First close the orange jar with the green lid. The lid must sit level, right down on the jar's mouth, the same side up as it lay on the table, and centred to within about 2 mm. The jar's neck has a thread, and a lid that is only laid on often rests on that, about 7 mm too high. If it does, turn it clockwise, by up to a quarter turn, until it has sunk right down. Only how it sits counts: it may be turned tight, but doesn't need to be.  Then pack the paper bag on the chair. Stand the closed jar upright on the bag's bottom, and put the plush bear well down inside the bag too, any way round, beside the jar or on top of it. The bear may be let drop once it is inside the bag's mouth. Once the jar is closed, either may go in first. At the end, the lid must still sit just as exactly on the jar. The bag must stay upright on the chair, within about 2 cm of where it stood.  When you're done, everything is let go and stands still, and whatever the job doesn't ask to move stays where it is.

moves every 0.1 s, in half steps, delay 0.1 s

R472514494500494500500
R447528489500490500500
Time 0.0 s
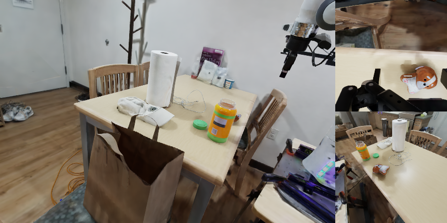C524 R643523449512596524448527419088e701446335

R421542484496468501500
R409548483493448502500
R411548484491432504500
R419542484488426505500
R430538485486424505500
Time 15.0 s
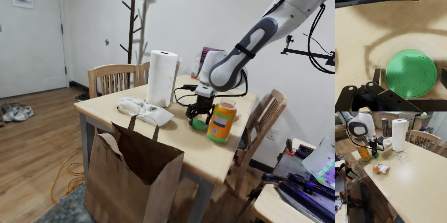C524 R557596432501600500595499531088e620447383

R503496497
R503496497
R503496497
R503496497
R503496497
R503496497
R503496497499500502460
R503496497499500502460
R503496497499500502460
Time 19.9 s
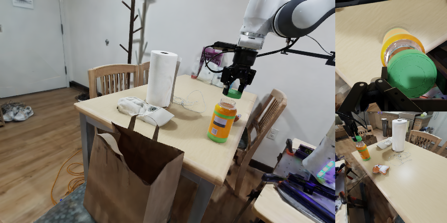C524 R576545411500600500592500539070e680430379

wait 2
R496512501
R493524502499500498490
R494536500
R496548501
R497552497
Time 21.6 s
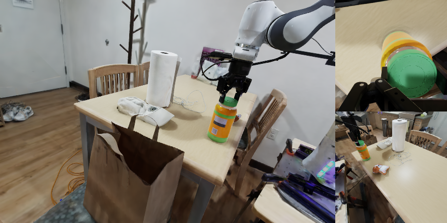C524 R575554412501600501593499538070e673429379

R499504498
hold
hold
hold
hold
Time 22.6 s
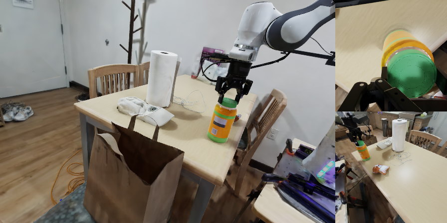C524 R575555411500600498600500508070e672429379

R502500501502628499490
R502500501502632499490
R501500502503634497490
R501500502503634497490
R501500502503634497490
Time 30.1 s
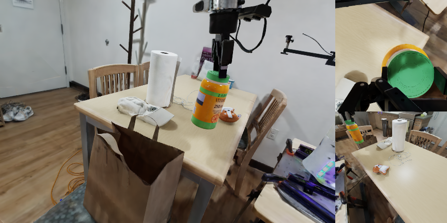C524 R544521379520598500500500400069e647433373

R335464400500488494490
R339474406499490496490
R343486413499492496490
R360518430501494496490
R374546445504496495490
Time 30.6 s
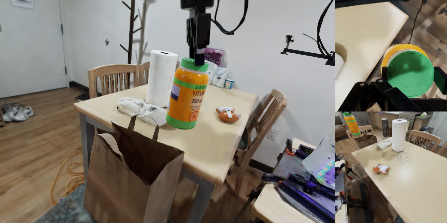C524 R519514357521598499507498400069e625443370

R401574467504498495490
R426586484
R449582498e440556508
R462568508e459540512
R468546512
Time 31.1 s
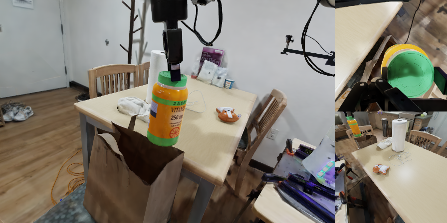C524 R511525352524597501508499400069e613452368

R470528512
R473518513
R473516513
R474518511
R476520512
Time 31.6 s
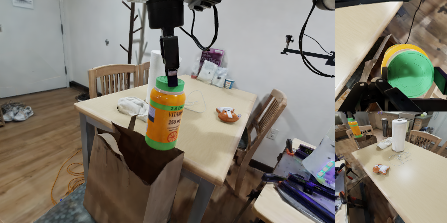C524 R511526353524597501508499400069e612453369

R478518511
R483516508
R489508503
R494502498
R499496498
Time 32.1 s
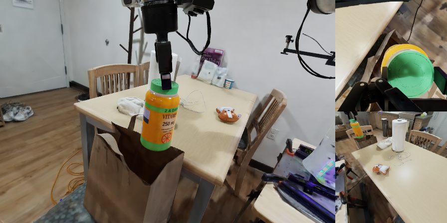C524 R507529354523597501507499400069e610455370

R502496499
R504496499
R506498502
R506498502
R506498502
R506498502
R506498502
R506498502
R504506493
R500512484
R498528479502502501490
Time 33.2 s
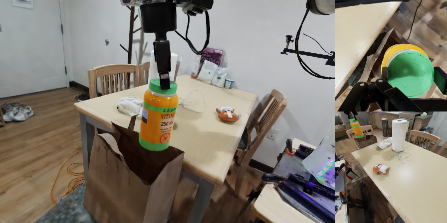C524 R507529353522597501508499400069e609456370

R494544476500504500490
R493568481500506500490
R492586490500506500490
R493604496
R494614498
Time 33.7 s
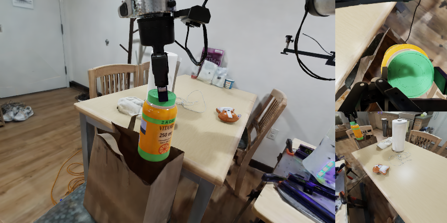C524 R507538350524597501505499400069e608458369

R496626501
R497634503
R499644504
R499652504
R499660504
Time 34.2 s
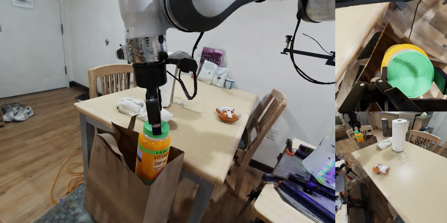C524 R507563349524597500505499400069e604463369

R497664503
R497660503
R495656503
R495644503
R493634502
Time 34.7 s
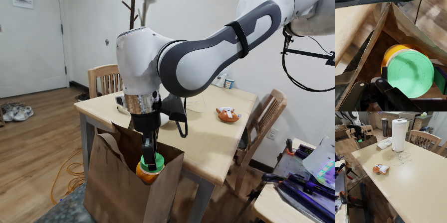C524 R508592350524597500505499400069e597473369

R491620502
R489608501
R485594500
R483586502
R483574502
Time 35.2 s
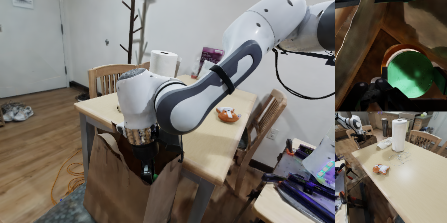C524 R509611350524597500505498400069e593483369

R483564502
R483550502
R483540502
R485528502
R485518502
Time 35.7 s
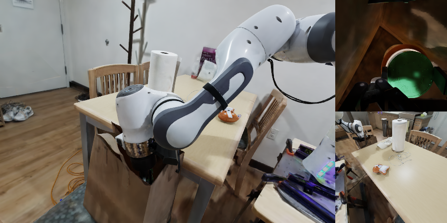C524 R508619349524597500505498400069e591489369

R486514505
R486510505
R489510503
R491512504
R491512502
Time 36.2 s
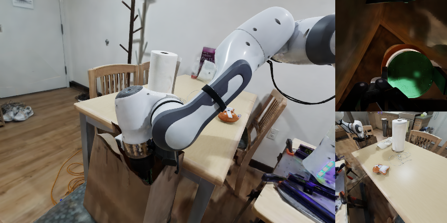C524 R507620350524597500505499400069e591490368

R494510500
R496506501
hold
hold
hold
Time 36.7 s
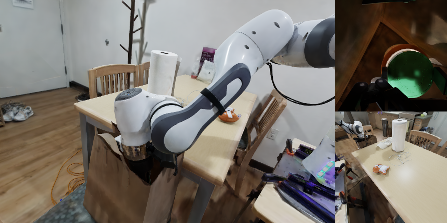C524 R506621350523597501504500400069e590492368

hold
hold
R502498499500500500514
R502498499500500500513
R502498499500500500513
R502496499500500500508
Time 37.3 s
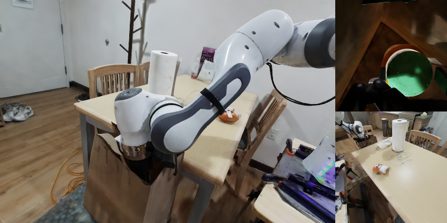C524 R506621350523597501504500400082e590492368

R502496499
R502496499
R502496499
R502496499
R502496501
R502496501
R502496501
R502496501
R502496501
R504498501
R504498501
R504500501
R504500501
R504476501
R504454501
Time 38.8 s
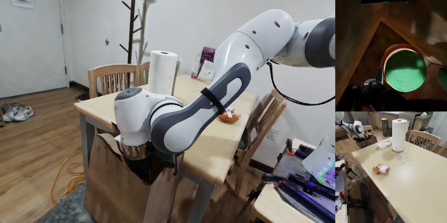C524 R506621350523597501504500400082e591490368

R504416501
R506388502
R510354501
R515332500
R519314499
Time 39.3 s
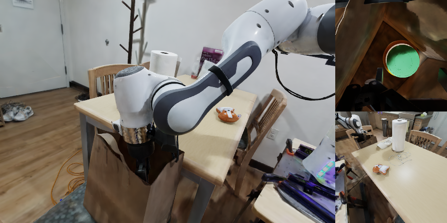C524 R504601350521598502505501400082e595479368

R521308498495502495500
R525308501495502495506
R524310503495502496506
R538320521495510496505
R550328537494518498500
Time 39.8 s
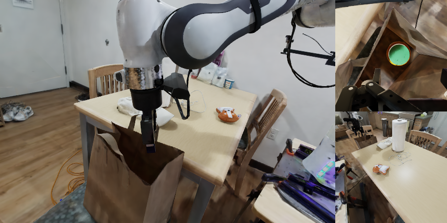C524 R505565351521598502503502400088e605462369

R576358571494530500500
R598384596496540501500
R623428619497548503500
R636460631497554503500
R639492634498558508500
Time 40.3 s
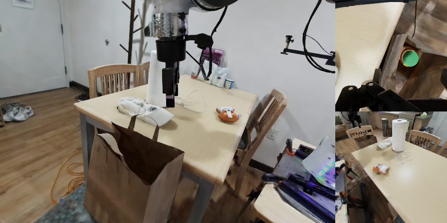C524 R520543370519598497478501402088e622445374

R638508631499562510500
R635516629501566511500
R632514624501568511500
R628512623503570513500
R624508623505570514500
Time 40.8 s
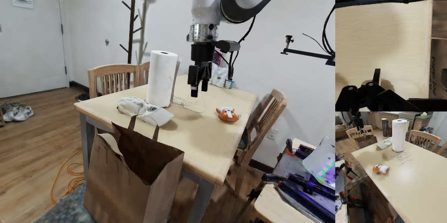C524 R545546399513599493439502420088e643434378

R621506625507570512500
R617504626507570512500
R612504626508568510500
R611504632510568509500
R610504636511564507500
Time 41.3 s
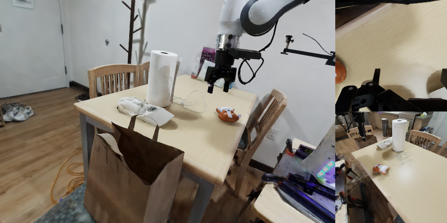C524 R570550424505600492410501457088e659430379

R609504640511562505500
R606504641511556505500
R605504645512552503500
R600518642512546501500
R593532638510540501500
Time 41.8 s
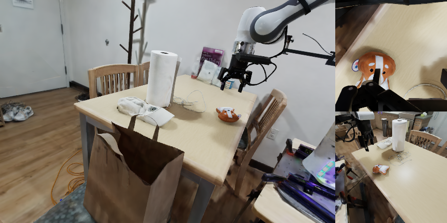C524 R593553450500600496400500494088e666429380

R570560615508528500500
R552584597507516498500
R526596570505506497500
R508598552
R493582540
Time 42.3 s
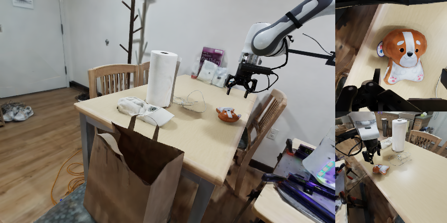C524 R606566463499600499400499509088e662430386

R488564534
R485536531
R484516529502494501500
R482502528502494501500
R480496528501494502500
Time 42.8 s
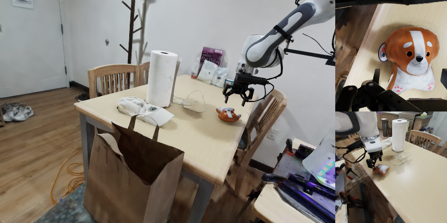C524 R607575464501600499400501509088e655432391

R480496526501494502500
R480496526501494502500
R485498525
R489502518
R495504511
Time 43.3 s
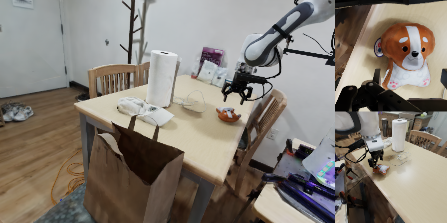C524 R605574467499600500400499507088e654433392

R499504504
hold
hold
R501496496
R501496496
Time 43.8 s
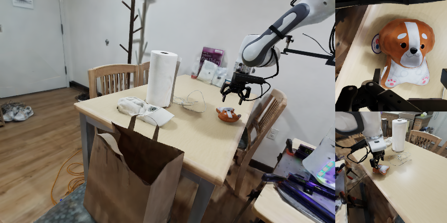C524 R604575468500600500400500507088e652434393

R501496496
R501496496
R501496496
R501496496
R501496496
R501510496
R501526498500502500500
R501546498
R502568499
R501578502
R503582505
R504576507
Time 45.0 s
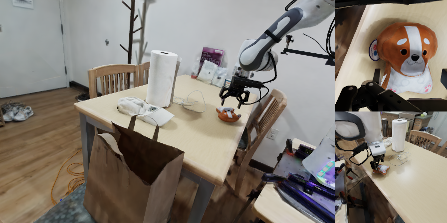C524 R604584466499600498400499508088e647436397

R504568509
R501554511
R501546511
R499532512
R499522512
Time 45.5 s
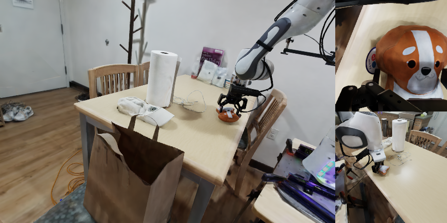C524 R604591466500600499400500508088e642439400

R499516512
R499514512
R499512510
R500510506
R501504504
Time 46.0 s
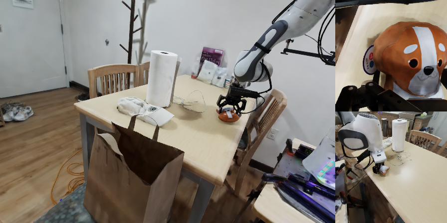C524 R604593467500600500400500508088e641440402

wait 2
R500496500
hold
R501496498
R501496498
R501496498
R501496498
R501496498
R501496498
R501496498500500500460
R501496498500500500460
